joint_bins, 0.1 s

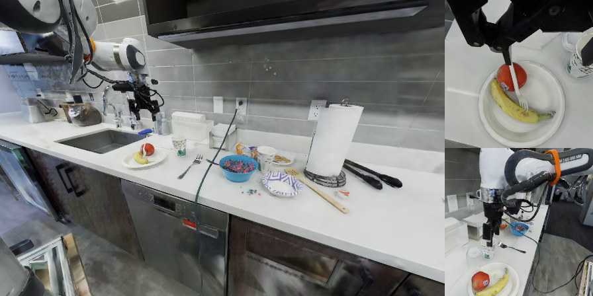R joints 17 16 25 -93 -7 107 14, 494 397 219, -2 -1 -100, 48 -88 0, 88. Camera 165 -393 402, 70 59 -40, 65 -76 1

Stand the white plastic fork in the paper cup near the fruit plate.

133 138 128 142 124 120 125 255
